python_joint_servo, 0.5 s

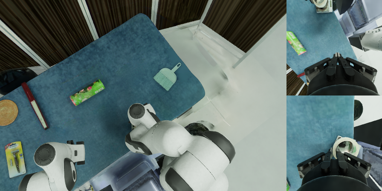R joints 10 -9 4 -172 1 163 56, 301 -180 63, 0 0 -100, -100 -2 0, 12. L joints -8 -46 -10 -163 -8 118 57, 286 162 254, 0 0 -100, -92 39 0, 1. Camera 133 -114 1313, 23 -13 -97, -49 -87 0
right.servo_j([0.171, -0.161, 0.064, -3.006, 0.015, 2.841, 0.985])
right.gripper.move(0.012)
left.servo_j([-0.136, -0.797, -0.168, -2.849, -0.134, 2.054, 0.994])
left.gripper.move(0.001)

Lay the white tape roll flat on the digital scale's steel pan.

right.servo_j([0.191, -0.126, 0.071, -2.995, 0.043, 2.864, 1.005])
right.gripper.move(0.000)
left.gripper.move(0.000)
